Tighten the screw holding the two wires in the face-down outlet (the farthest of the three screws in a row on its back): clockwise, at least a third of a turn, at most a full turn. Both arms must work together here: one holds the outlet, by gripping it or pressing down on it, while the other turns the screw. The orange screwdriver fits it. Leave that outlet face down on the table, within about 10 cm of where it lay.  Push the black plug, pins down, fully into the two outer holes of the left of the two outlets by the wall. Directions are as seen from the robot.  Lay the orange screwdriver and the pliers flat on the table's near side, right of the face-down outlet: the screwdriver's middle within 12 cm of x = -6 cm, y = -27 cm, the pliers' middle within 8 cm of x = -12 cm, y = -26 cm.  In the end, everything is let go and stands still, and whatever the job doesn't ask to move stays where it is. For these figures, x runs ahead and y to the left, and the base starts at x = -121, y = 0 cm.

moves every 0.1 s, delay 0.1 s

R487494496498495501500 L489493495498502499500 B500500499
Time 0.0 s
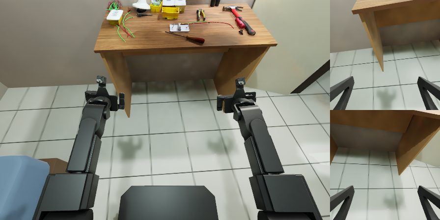C558 R574630351507553585599484502099e581607233 L440629352493551586599513500099e433608234

R472487491496489501500 L479488489495504499500
R470479492498488501500 L468479490497502501500
R471478491498488500500 L466477489498502501500
R472481488496488500500 L472482485496504500500
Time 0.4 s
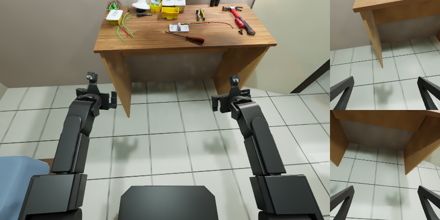C558 R564627349495558581598487516100e582607234 L434624350498556583599510495099e426606233

R472482490497488500500 L471484485496503501500
R472480491497488499500 L469482487496503501500
R470480491496487499500 L472481487495504500500
R471476494499488500500 L471482488496503502500
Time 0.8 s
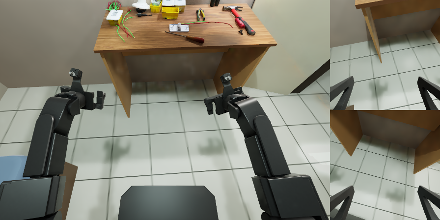C558 R552623343481566573594490533100e584606235 L425619345505563578599507488099e417602231

R472473496499488500500 L470482487497503502500
R471475494498487499500 L472483485495504500500
R472476496499488498500 L471484486495503502500
R471477495498488499500 L470483487496503502500
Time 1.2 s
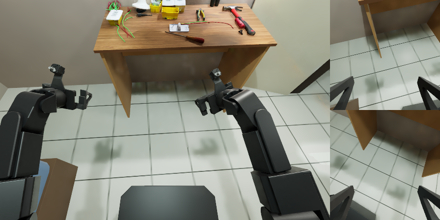C558 R541617339470571564587492549100e584605239 L415613340509568573598506482099e407596229

R469477494498487499500 L473483486495504500500
R471477495499488499500 L471485487495503502500
R468477494498488499500 L470484488496503502500
R466477492497487498500 L471485486494504501500
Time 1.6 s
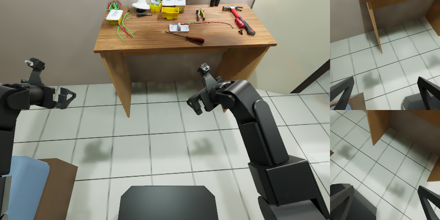C558 R531611336462576553577494563100e584604246 L406605336514572568597505475099e397589227

R465477494499487500500 L469489486494502502500
R463475494499487500500e499490530 L467489486494502502500
R463478491497487499500e502487534 L470490484493503501500
R467478493500487497500 L468490487493502502500
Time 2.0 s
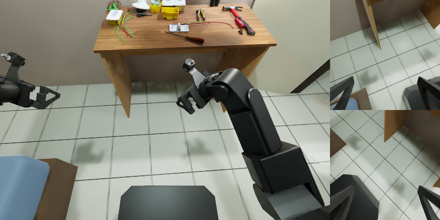C558 R518605332455580540565498576100e583602256 L398599331518577561595503468099e389581225

R474480494499488496500 L468488487494502501500
R470482491497487497500e501482535 L470488487494503501500e473462493
R468480494499488499500e502478538 L469489487494502502500e473459493
R481487497501492498500 L477496490494501503500
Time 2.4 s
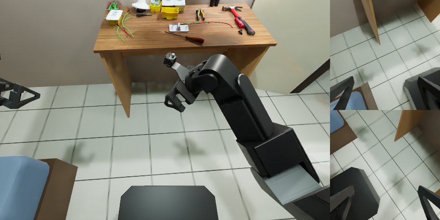C558 R506597328452583529550499587100e582596268 L387593326520581555593502463099e380571224

R491494497499495497500 L485500492495500501500
R490496495498494497500e507482522 L489501491495502500500
R488493499500494497500e508478526 L486497492496502501500e486472496
R494494502501496496500 L484497494497500501500e486470496
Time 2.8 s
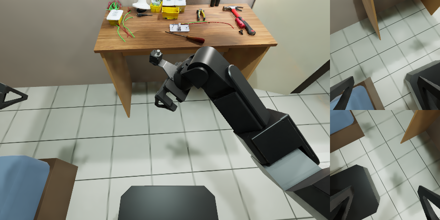C558 R499594325451584522541500591100e582591276 L383590324521583551592502460099e376563223

R494497499499497498500 L486501492495500502500
R492498497498497499500e507483517 L491501494497500500500
R491495499499497499500e509477521 L492502494497500500500
R498495502502496496500 L490499495e493482498
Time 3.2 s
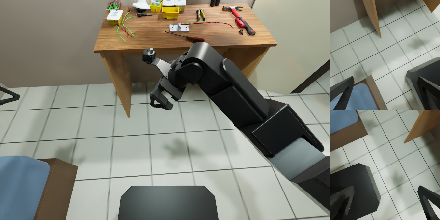C558 R496592324451585518537501593100e583586282 L379589322521585549591502459099e372555222

R498497500500497498500 L490498495497500500500e492480499
R496500498e507482514 L491500494496501501500
R497499501e507483513 L494503497
R504498504502499497500 L496504498
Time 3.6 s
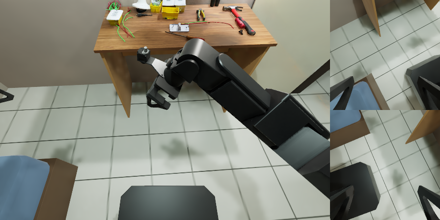C558 R493591323451586515534503594100e585581287 L377587321521586547591501458099e370551222

R503500502 L497501499
R502500502 L497500499
R502500502 L497500499
R502500501 L497501499
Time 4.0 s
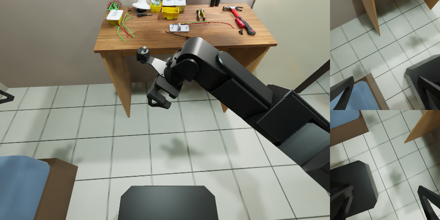C558 R494591324453587516533500594100e586578289 L377588321521586546591500458099e370551222

R502500501
hold
B505498500
B509496500
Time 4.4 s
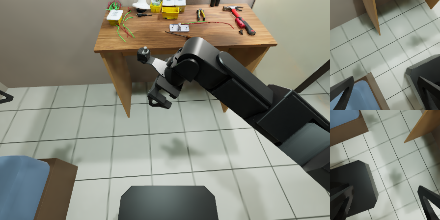C558 R494591324453587516533500594100e586578289 L376588321521586546591500458099e370550222

B514493500
B517492500
B519491500
B519491500
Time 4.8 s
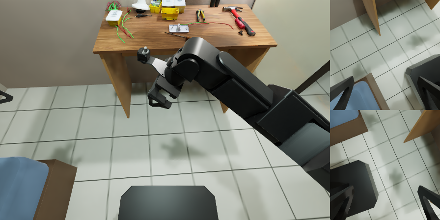C558 R496587325453587516533500595100e588573291 L378583322521586546591500458099e372546223

B519491500
B519491500
B518491500
B518491500
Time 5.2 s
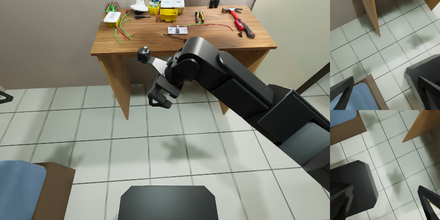C558 R492589319453587516533500594100e584575284 L374586316521586546591500458099e368548217

B518491500
B518491500
B519491500
B519490500
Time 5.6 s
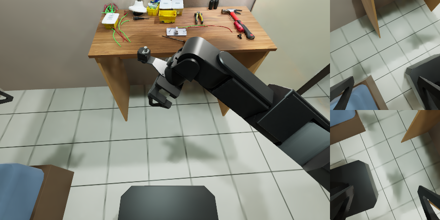C558 R491592323453587516533500594100e584578289 L373589319521586546591500458099e367551221

B519490500
B519490500
B519491500
B518491500
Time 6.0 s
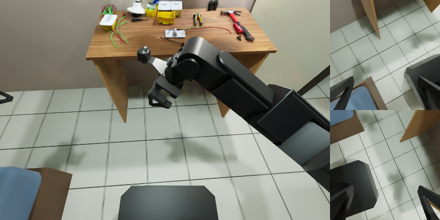C558 R496590323453587516532500595100e589577289 L378587318520586546591500459099e373549219

B518491500
B518491500
B518491500
B519491500
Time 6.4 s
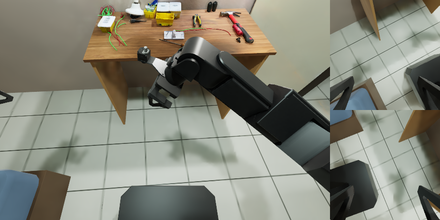C558 R494592324453587516533500595100e586578290 L376589320521586546591500458099e370550221

B519491500
B519491500
B519491500
B518491500
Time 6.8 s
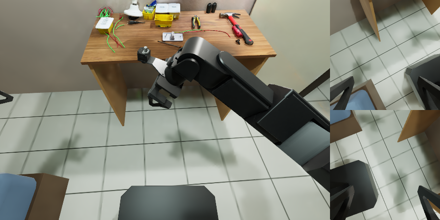C558 R497590328453587516533500594100e589577293 L379587324521586546591500458099e373549225

B518491500
B518491500
B518491500
B519491499
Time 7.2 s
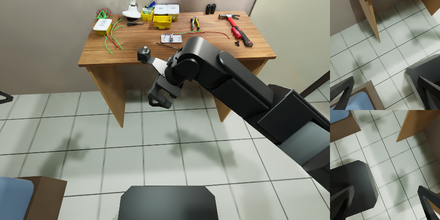C558 R494589321453587516533500594100e586575286 L376586318521586546591500458099e369548219

B519491500
B519491500
B519491500
B519491500
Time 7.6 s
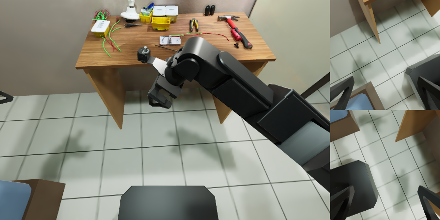C558 R494591325453587516533500594100e586578290 L376588322521586546591500458099e369550223

B518491500
B518491500
B518491500
B518491500
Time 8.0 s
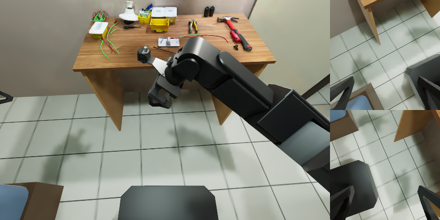C558 R492591325453587517534500594100e584578290 L374588323521586546590500457099e367550224

B519491500
B519491500
B519491500
B519491500
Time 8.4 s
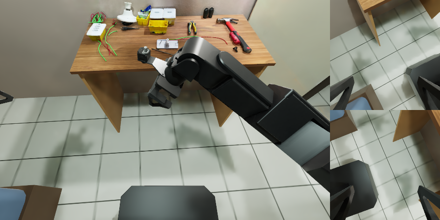C558 R492592323453587516533500594100e584578288 L374589319521586546591500458099e368551221

B518491500
B518491500
B518491500
B518491500
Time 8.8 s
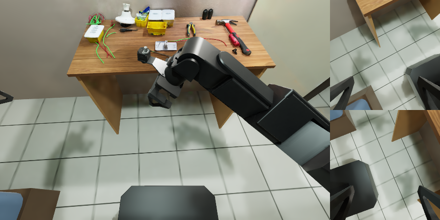C558 R495592325453587517534500594100e586579290 L377589322521586546591500458099e370551223

B519491500
B519490500
B519490500
B519490500
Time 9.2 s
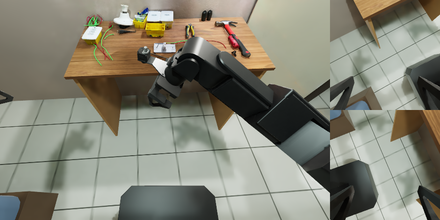C558 R495590324453587517534500594100e586576288 L376587322521586546590500457099e369549223

B519491500
B518491500
B518491500
B518491500
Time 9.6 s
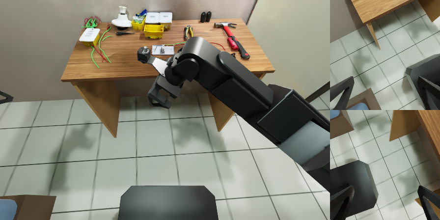C558 R497588323453587516532500595100e590575289 L379585318520586546591500459099e374547219

B518491500
B519491500
B519491500
B519491500
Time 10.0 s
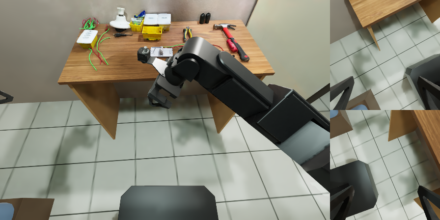C559 R497588324453587516532500595100e589575290 L379585319521586546591500459099e373547220

B519491500
B518491500
B518491500
B518491500
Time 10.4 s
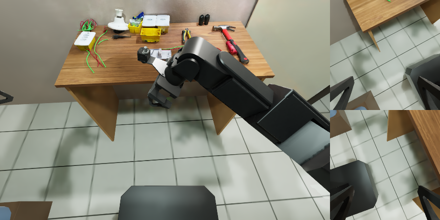C558 R494589322453587516533500594100e586576287 L376586318521586546591500458099e370548220

B518491500
B519491500
B519491500
B519491500
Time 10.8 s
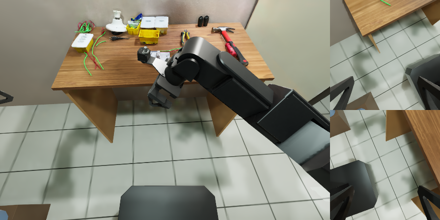C557 R494590326453587516533500594100e585576291 L375587322521586546591500458099e369549224

B519491500
B519491500
B518491500
B518491500
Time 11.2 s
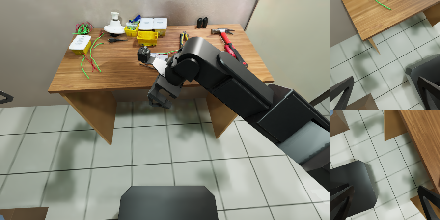C557 R494590324453587517534500594100e586577288 L376587321521586546590500457099e369549222

B518491500
B518491500
B519491500
B519491500
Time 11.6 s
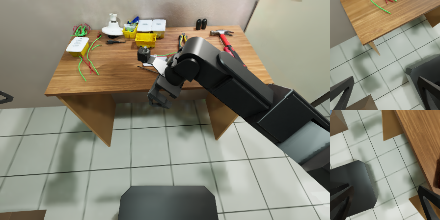C558 R495591323453587516533500594100e587578288 L377588320521586546591500458099e371550221

B519491500
B519491500
B519491500
B518491500
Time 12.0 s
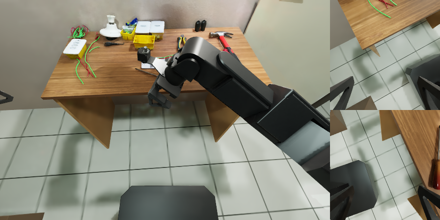C558 R494592324453587516533500594100e586579289 L376589320521586546591500458099e370551222

B518491500
B518490500
B518490500
B519491500
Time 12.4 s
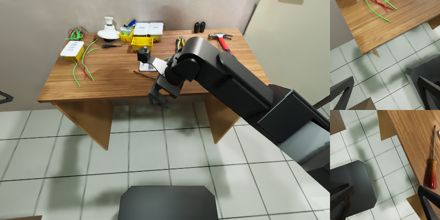C558 R493592323453587517534500594100e585579288 L375589321521586546590500457099e368551222

B519491500
B519491500
B519491500
B519491500
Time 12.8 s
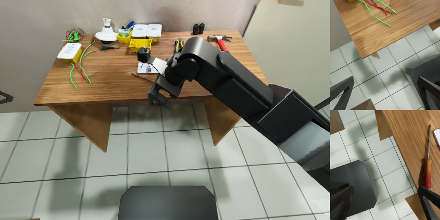C559 R496591327453587516532500595100e588578293 L378588323521586546591500459099e372550224

B518491500
B518491500
B518491500
B518491500
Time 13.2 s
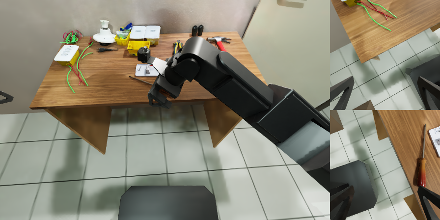C558 R493590326453587516533500595100e586577291 L375587322521586546591500458099e370549223

B519491500
B519491500
B519491500
B519491500
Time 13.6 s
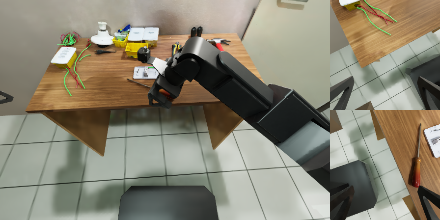C558 R494592322453587516533500595100e586578288 L376589318521586546591500458099e370551220

B519491500
B518491500
B518491500
B518491500
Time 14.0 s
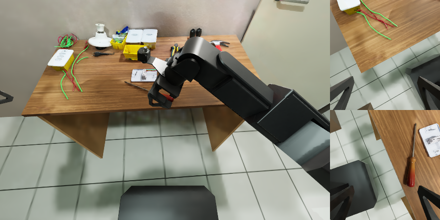C558 R498590323453587516533500594100e590577288 L380587320521586546591500458099e374549221

B518491500
B519491500
B519490500
B519490500
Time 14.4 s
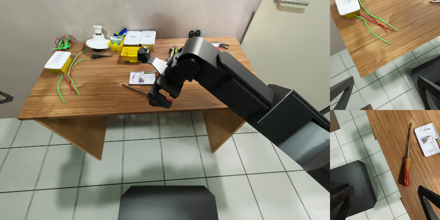C559 R494591322453587516532500595100e587578288 L376588318521586546591500459099e371550219

B519490499
B519491500
B518491500
B518491500
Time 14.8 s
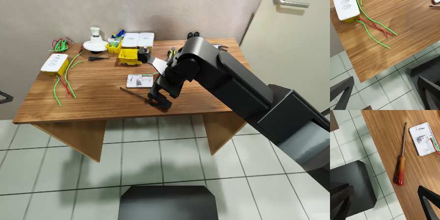C559 R494592324453587516533500594100e586579289 L375589320521586546591500458099e369551222

B518491500
B518491500
B519491500
B519491500
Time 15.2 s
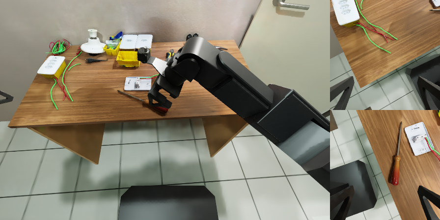C558 R491592323453587516532500595100e583578289 L373589319521586546591500459099e367551220

B519491500
B519491500
B519491500
B518491500
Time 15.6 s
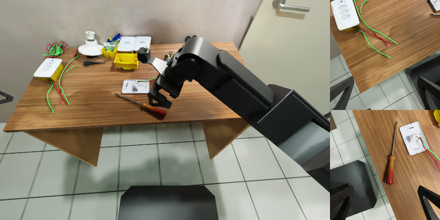C558 R492588322453587517533500594100e583575286 L373586318521586546591500458099e367547220

B518491500
B518491500
B518491500
B519491500
